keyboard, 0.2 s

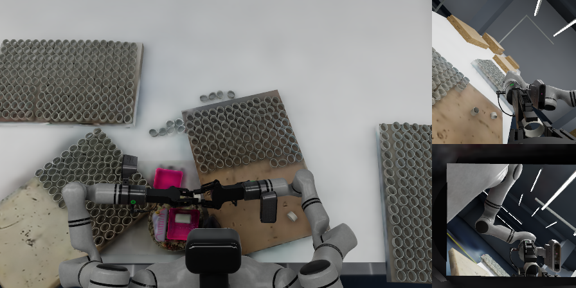R -64 1073 269, -98 -16 -16, -1 -68 74, 27. L -81 1068 266, 97 24 1, 18 -70 -69, 34. Camera 1341, -1 93 38, 100 1 0

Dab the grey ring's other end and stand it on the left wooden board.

R> z18 L> x6
